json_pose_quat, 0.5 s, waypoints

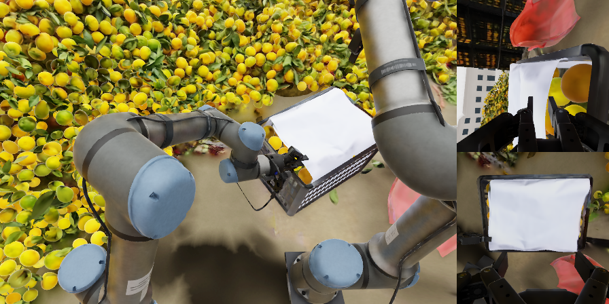R 531 -452 632, -1 0 -100, 51 -86 0, 87. L 358 -317 329, 32 -89 -33, -26 25 -93, 22. Camera -154 -26 1125, 57 -3 -82, -2 -100 2
{"right": {"position": [0.531, -0.452, 0.632], "rotation": [0.001, -0.964, -0.267, 0.007], "gripper": 0.087}, "left": {"position": [0.358, -0.317, 0.329], "rotation": [0.055, -0.205, 0.788, -0.578], "gripper": 0.022}}

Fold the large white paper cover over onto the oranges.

{"right": {"rotation": [0.001, -0.965, -0.263, 0.006]}, "left": {"position": [0.340, -0.287, 0.328], "rotation": [0.056, -0.206, 0.787, -0.578]}}
